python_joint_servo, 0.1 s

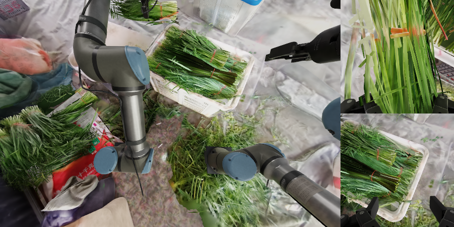R joints -73 -55 -110 -77 84 16, 378 -357 630, 50 2 -86, 0 -100 -2, 87. L joints -90 -140 -31 -87 94 89, 868 185 456, 19 3 -98, -98 -2 -19, 72. Camera 77 2 942, 28 3 -96, 4 -100 -2
right.servo_j([-1.275, -0.954, -1.921, -1.347, 1.464, 0.271])
right.gripper.move(0.087)
left.servo_j([-1.567, -2.451, -0.534, -1.518, 1.632, 1.556])
left.gripper.move(0.072)

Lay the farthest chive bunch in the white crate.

left.servo_j([-1.748, -2.495, -0.427, -1.555, 1.642, 1.481])
left.gripper.move(0.031)
